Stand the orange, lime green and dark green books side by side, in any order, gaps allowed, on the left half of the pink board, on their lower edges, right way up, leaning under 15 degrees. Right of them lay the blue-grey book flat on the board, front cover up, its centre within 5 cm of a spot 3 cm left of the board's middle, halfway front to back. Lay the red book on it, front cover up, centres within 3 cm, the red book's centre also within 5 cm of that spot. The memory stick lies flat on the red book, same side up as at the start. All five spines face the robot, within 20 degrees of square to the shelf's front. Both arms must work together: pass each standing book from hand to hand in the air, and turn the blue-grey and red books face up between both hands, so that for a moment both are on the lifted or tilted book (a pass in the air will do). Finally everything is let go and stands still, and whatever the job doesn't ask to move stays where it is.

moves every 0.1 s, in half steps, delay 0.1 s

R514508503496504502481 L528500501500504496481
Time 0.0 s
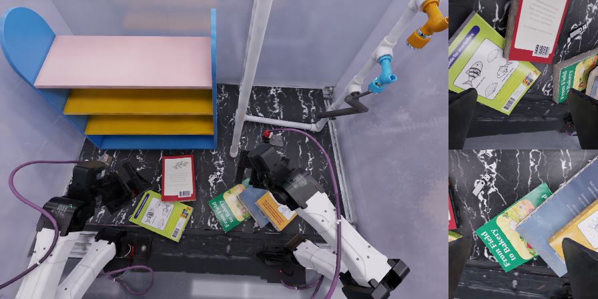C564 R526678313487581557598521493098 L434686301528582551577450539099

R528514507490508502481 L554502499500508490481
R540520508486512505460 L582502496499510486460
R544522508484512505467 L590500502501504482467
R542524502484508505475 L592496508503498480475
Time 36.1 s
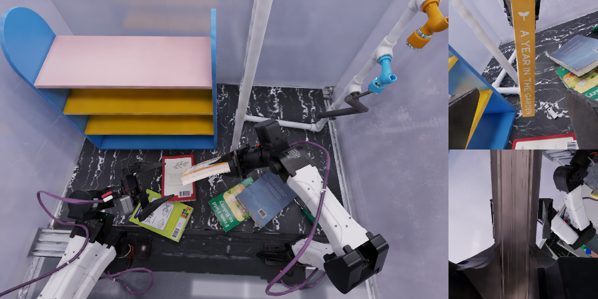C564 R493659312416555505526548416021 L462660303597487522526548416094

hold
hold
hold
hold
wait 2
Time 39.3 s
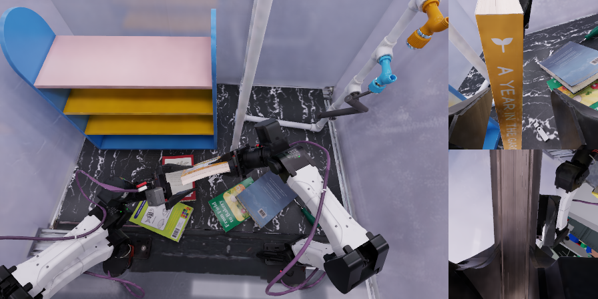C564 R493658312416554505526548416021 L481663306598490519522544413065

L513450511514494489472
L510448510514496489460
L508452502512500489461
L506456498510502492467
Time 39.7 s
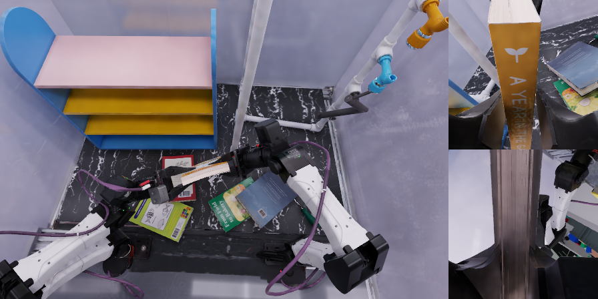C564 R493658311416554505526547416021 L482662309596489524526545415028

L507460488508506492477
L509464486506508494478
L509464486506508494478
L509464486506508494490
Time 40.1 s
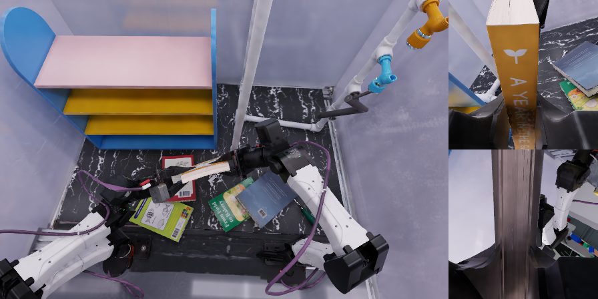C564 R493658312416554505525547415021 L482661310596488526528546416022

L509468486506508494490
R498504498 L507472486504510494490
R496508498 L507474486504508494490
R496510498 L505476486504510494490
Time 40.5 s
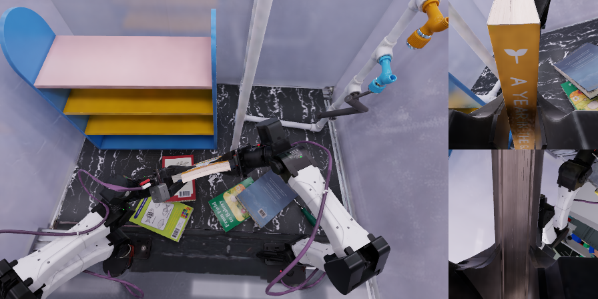C564 R493657312416553506524548416021 L482660310596488526529547416022

R496510498 L505476486504510494490
R496510498 L505476486504510494490
R496510498 L505476486504510494490
R496510498500498498532 L505474484504510494490
R496512498500498498532 L505470484506510492490
R508506498500498498540 L505460484510508490490
R524502495494500496532 L498446494517502485490
R550488494492502494540 L496448498517498487490
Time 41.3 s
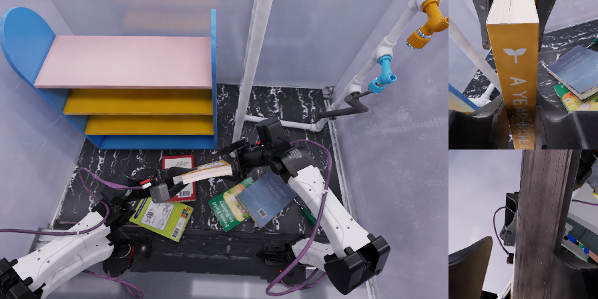C564 R493656312415552506526552419060 L483660308597489521524544414022

R574474493488504495530 L492450506517494487490
R572480489484504493514 L489454513517490487490
R575484480480504493500 L473456523510482490490
R579484476478504495500 L461460528504478492490
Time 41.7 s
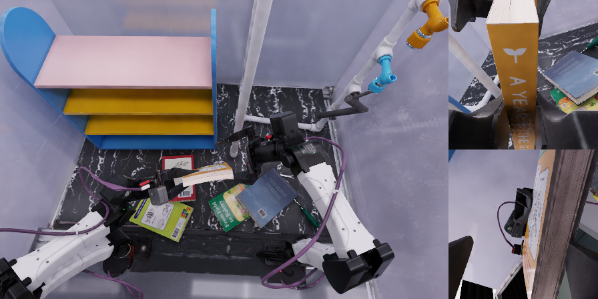C564 R500650314415551510525556421096 L484658306598487517521545413022

R577486478476506495500 L455458532500474494490
R563494483474508497500 L436442537498466492490
R543510480470506499500 L422432544496458492490
R529518483468506501500 L412428546496454490490
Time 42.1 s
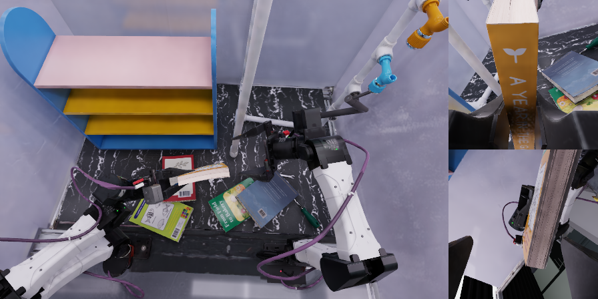C564 R511644315415551515522559422096 L480655306597488521524542412022

R528518491468508501500 L408426542494452490490
R528516499470510503500 L406432542490450490490
R526516499470510503500 L408442542488450491490
R524516501472510503500 L406444540486448491490
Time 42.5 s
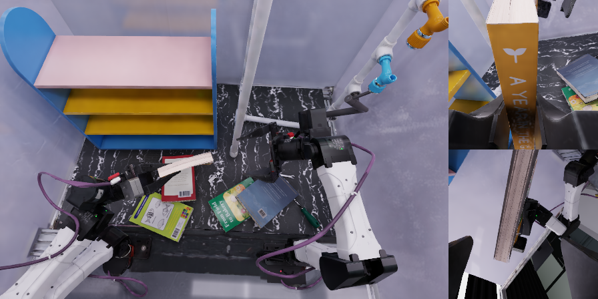C564 R514644315415551515520558421096 L470644307593486534537538415022

R520518503472510503500 L404442539485448489490
R518518503472508503500 L408442536487450489490
R516520505472508503500 L408434534489450486490
R514520505472508505500 L409434532489452486490
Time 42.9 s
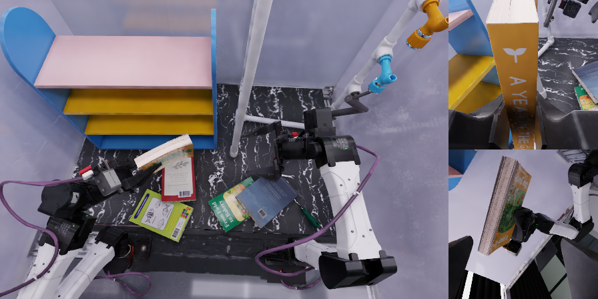C564 R516644317415550518517558420096 L458635309585485550552530420022

R514520505472508505500 L415440528489456486490
R512520503474506505500 L415434526491456486490
R510522506474506503500 L417434524491456486490
R508522506476506503500 L421438524491458486490
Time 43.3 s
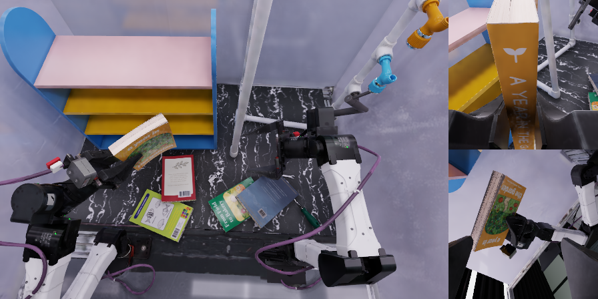C564 R517644318415549519515557419096 L448625311575484565567522429022

R504522504476504501500 L417438530491458486490
R504520502478504501500 L415442532489458486490
R502520502478504501500 L419448534489460486490
R500520498480504501500 L417446532491458486490
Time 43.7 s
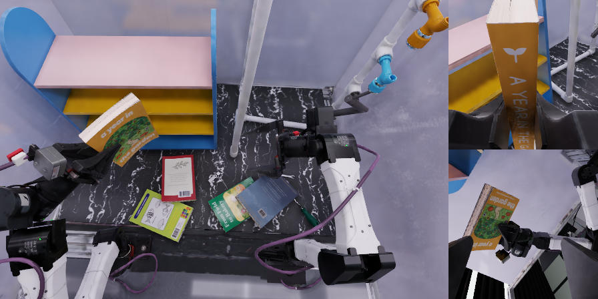C564 R517644319415548519515557419096 L438615313562484577578515440022

R498518496480504499500 L415448530491458488490
R496520494480504499500 L415452528493458488490
R491520486478502497500 L407450530494456490490
R487520481476500495500 L405456532494456490490
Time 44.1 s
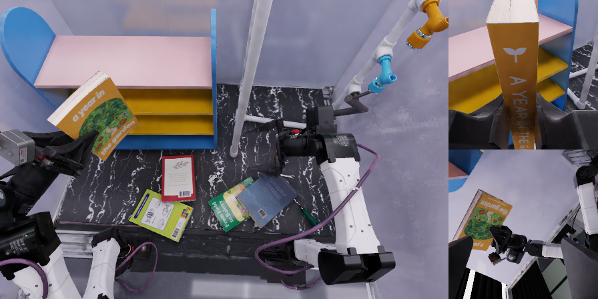C564 R517644320414548520515559421096 L429606315549485586587509452022

R489522478476500495500 L405458532494458490490
R487522477476500493500 L400460535494456490490
R489522474476502491500 L394462535494454492490
R487522473476502491500 L391464533494454492490
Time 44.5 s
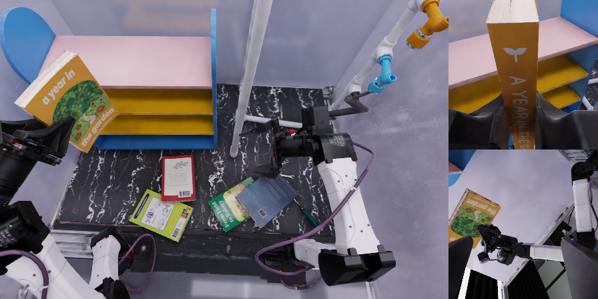C564 R514644318414548516518560422096 L419599318536486592593504464022

R489524472474502491500 L389468531494452494490
R491524472474502491500 L393476529494454496490
R493526474473502489500 L399482527494456498490
R495528476473502489500 L403486523496456500490
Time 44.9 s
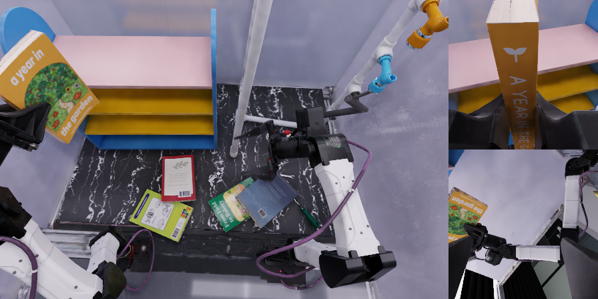C564 R512644315414549513522559423096 L409592322525489596597500475022

R497528478473504489500 L411490518498458502490
R499526480474504491500 L416494512498460504490
R501526480474504491500 L424492510498462506490
R501526480472504491500 L428490505500464508490
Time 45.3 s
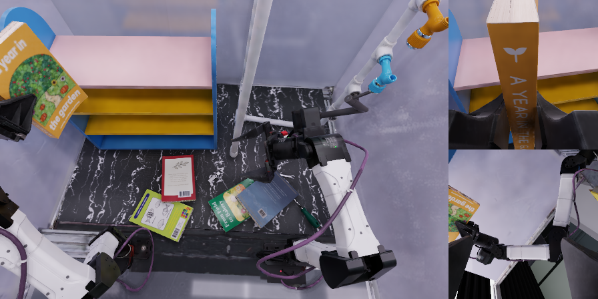C564 R510644314414549511524559423096 L403591325517492598598497482022

R501528480472504491500 L432492505500466508490
R501528480471504489500 L432494505500466508490
R501528482473504489500 L432494505500466508490
R503528482473504489500 L434492503502468510490
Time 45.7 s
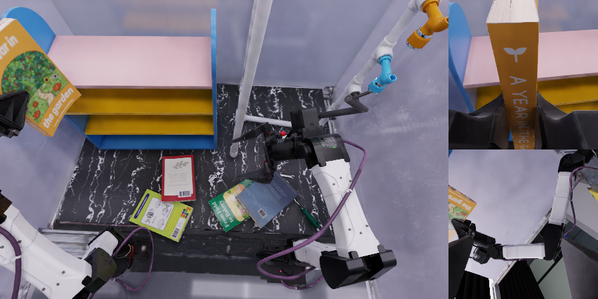C564 R509644313414550509525558423096 L399590326513494599599496487022

R505526484474506491500 L438494501502470510490
R505526486474506491500 L442496501502472510490
R505526486474506491500 L450494498504474510490
R505526486474506491500 L456490496505474512490
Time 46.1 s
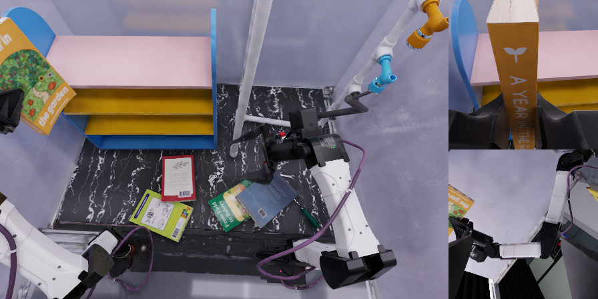C564 R509644312414550509526558423096 L396591328510496599599495490022

R505526486474506491500 L458490496507476512490
R505524488476506491500 L458490496507476512490
R506522490480506493500 L462490496504478510490
R504518492484504495500 L470492497504482508490
